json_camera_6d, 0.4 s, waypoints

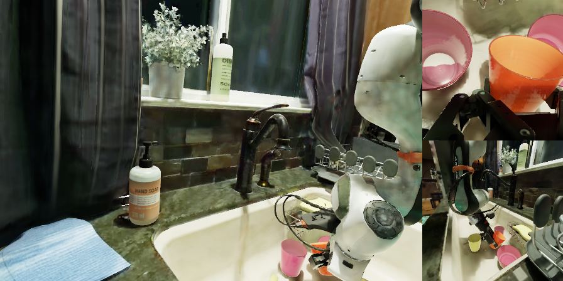R 351 371 701, 6 65 76, 98 -19 9, 66. Camera 291, 9 -98 -18
{"arm": {"position": [0.351, 0.371, 0.701], "rotation": [-0.205, -0.733, 0.649, 0.977, -0.194, 0.090], "gripper": 0.066}}

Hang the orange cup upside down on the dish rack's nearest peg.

{"arm": {"position": [0.377, 0.289, 0.680], "rotation": [-0.013, -0.829, 0.559, 0.999, 0.005, 0.032], "gripper": 0.027}}
